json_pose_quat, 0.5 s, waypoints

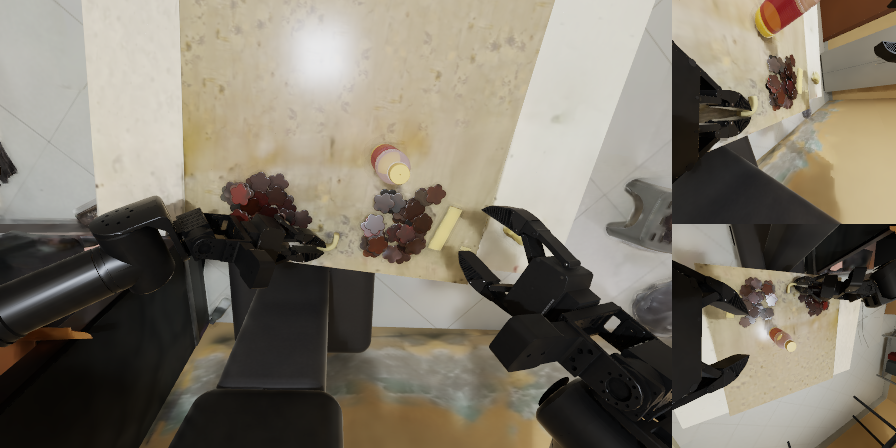R 296 -302 220, 31 41 -86, 94 -25 23, 70. L 190 -69 22, -30 -79 -54, -94 35 0, 10. Camera 460 -101 695, -31 -1 -95, 2 -100 0
{"right": {"position": [0.296, -0.302, 0.220], "rotation": [0.062, -0.745, -0.611, -0.261], "gripper": 0.070}, "left": {"position": [0.190, -0.069, 0.022], "rotation": [0.396, 0.499, -0.721, 0.274], "gripper": 0.010}}

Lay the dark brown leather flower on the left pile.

{"right": {"position": [0.262, -0.277, 0.190], "rotation": [0.064, -0.660, -0.725, -0.186], "gripper": 0.061}, "left": {"position": [0.196, -0.063, 0.057], "rotation": [0.395, 0.499, -0.721, 0.275], "gripper": 0.002}}
